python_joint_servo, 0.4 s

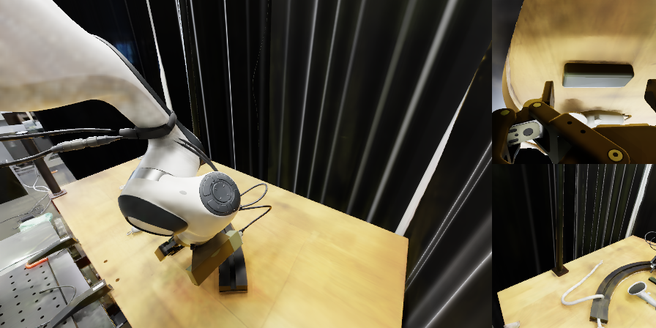R joints -66 33 33 -135 23 141 -143, 410 -119 30, 3 59 -80, -100 4 -1, 88. Camera 243 -503 480, 67 57 -49, 64 -77 -3
arm.servo_j([-1.148, 0.567, 0.580, -2.361, 0.396, 2.458, -2.490])
arm.gripper.move(0.088)

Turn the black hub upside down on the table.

arm.servo_j([-0.868, 0.354, 0.471, -2.487, 0.159, 2.609, -2.098])
